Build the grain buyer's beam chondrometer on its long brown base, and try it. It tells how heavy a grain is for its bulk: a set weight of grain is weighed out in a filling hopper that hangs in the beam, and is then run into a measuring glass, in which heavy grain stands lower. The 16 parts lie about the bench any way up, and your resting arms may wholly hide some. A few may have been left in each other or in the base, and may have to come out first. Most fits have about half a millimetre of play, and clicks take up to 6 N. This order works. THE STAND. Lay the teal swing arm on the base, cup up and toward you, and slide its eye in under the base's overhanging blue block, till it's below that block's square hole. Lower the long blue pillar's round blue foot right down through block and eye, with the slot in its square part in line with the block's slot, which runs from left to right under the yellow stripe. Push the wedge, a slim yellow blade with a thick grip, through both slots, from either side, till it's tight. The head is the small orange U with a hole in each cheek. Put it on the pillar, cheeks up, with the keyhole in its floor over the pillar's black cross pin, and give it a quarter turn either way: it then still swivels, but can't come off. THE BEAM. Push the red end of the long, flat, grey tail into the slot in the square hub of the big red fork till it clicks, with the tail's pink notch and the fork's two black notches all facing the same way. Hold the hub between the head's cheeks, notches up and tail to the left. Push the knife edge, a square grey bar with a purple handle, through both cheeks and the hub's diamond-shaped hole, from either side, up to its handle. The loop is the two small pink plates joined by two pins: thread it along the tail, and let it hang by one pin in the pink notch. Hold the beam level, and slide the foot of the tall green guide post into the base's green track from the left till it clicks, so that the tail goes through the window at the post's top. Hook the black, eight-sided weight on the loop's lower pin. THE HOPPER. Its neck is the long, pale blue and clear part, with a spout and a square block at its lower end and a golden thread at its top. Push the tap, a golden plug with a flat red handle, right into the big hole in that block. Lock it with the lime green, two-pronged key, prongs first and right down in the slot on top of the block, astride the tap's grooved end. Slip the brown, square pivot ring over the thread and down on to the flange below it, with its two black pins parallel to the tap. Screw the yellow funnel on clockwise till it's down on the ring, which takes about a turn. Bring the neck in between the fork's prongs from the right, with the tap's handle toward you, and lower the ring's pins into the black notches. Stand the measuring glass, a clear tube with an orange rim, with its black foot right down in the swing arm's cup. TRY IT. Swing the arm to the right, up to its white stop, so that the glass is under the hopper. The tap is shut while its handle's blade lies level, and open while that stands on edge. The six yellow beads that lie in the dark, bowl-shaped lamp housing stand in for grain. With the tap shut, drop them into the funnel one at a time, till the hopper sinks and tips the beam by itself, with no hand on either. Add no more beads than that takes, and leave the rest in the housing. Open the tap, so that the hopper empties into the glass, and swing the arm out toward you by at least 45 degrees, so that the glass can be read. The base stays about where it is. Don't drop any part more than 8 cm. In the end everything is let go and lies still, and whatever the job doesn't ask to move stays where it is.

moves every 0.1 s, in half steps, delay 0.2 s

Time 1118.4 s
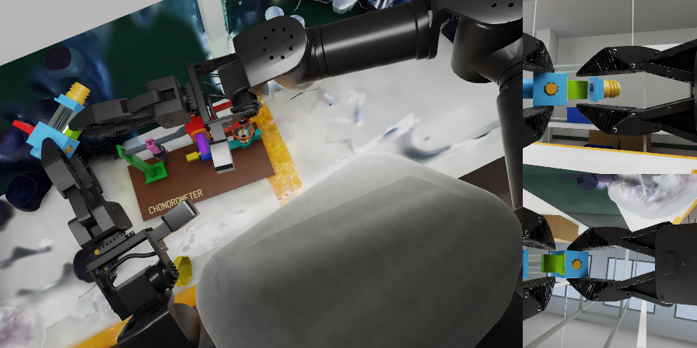C578 R425625296405499470505401490032e568595316 L417625291446489584494599509036e461640155

R558500517500500500536
R543502518500500500527
R542508501502498493510
R558516490502498487500
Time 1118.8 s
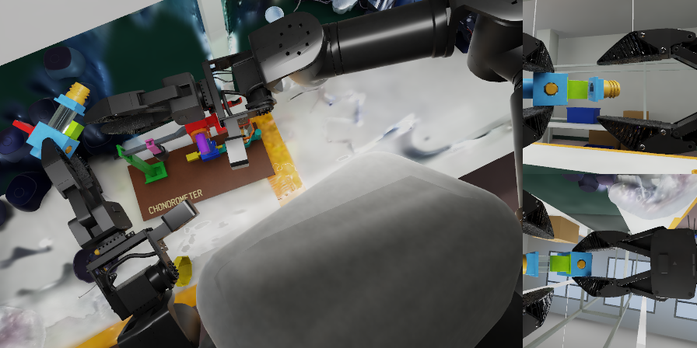C578 R432625298405498470505401490062e574594317 L417625291446489584494599509036e461640155

R555516495502500487500
R554518485501500485500
R560522477502498480500
R564526477502498479500
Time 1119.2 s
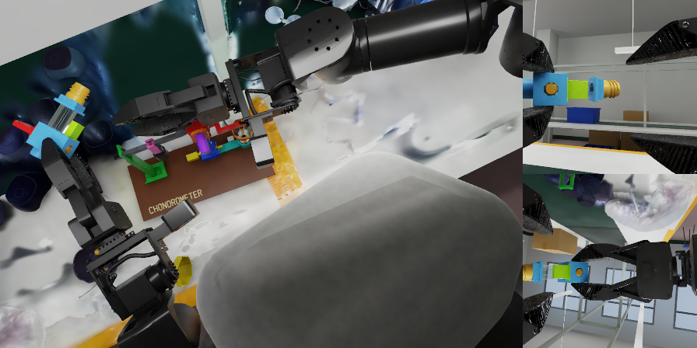C578 R442628297405507470496401489068e583591316 L417625291446489583494599509036e461640155

R539514485501500485500
R541516485501500485500
R554522479502498480500
R564526477502498479500
